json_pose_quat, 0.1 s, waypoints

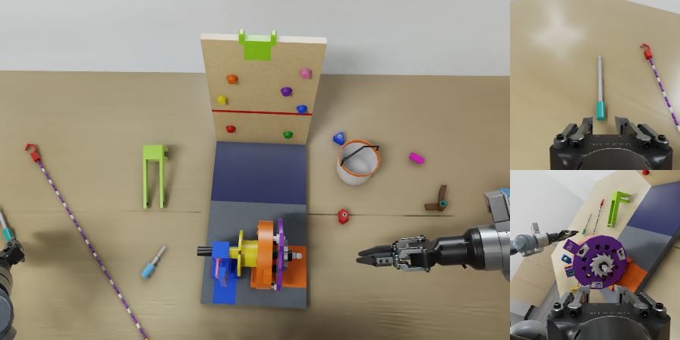R 354 -194 153, 2 93 -37, 52 -32 -79, 35. L 408 521 52, 58 37 -72, 54 -84 0, 32. Camera 152 1 913, 45 0 -90, 0 -100 0
{"right": {"position": [0.354, -0.194, 0.153], "rotation": [0.539, -0.797, -0.218, -0.161], "gripper": 0.035}, "left": {"position": [0.408, 0.521, 0.052], "rotation": [0.104, -0.890, -0.264, -0.358], "gripper": 0.032}}

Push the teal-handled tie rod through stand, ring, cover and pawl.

{"right": {"rotation": [0.537, -0.800, -0.214, -0.161], "gripper": 0.036}, "left": {"position": [0.433, 0.541, 0.017], "rotation": [0.102, -0.890, -0.262, -0.359], "gripper": 0.031}}
